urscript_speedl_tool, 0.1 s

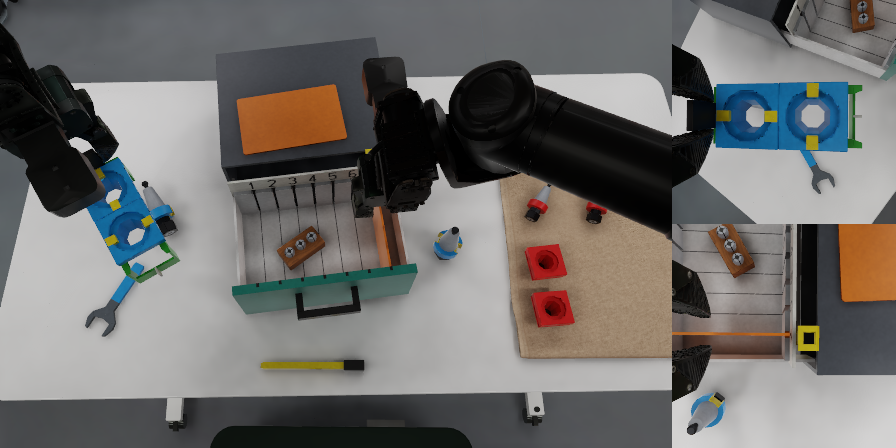R 60 702 317, -2 99 14, 99 0 13, 27. L -315 578 332, -11 98 17, -84 0 -54, 26. Camera 850, -1 92 39, 100 1 0

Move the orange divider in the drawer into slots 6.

speedl(in_tool([0.001, 0.008, 0.099, -0.01, -0.02, 0.03]), a=5) # right
rq_move(185) # right
speedl(in_tool([0.000, 0.000, 0.000, 0.00, 0.00, 0.00]), a=5) # left
rq_move(255) # left
